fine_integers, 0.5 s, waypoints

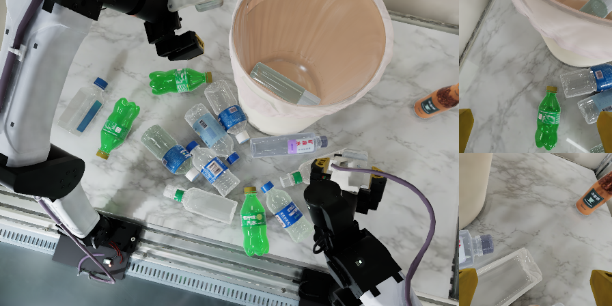R 275 -220 142, 82 -24 -53, -3 -93 38, 84. L 433 148 292, 39 -41 -83, -87 -45 -18, 89. Camera 143 8 759, 16 4 -99, 24 -97 0
27483,-22007,14157,24625,2162,12810,8404,43337,14787,29220,24140,-15592,8631,8902

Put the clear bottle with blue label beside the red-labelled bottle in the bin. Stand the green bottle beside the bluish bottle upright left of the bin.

13885,-17677,11260,27297,11528,8999,8404,41792,19615,18071,25053,-18131,2914,9004
